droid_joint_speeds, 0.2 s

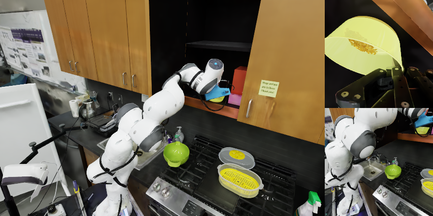R joints 89 -32 -77 -92 -4 121 -59, 664 7 733, 50 51 -70, -83 51 -23, 6. Camera -210 -722 1145, 52 74 -42, 82 -58 0

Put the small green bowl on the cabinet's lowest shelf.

[-0.02, 0.04, 0.00, -0.01, 0.06, 0.01, -0.03, 1.00]
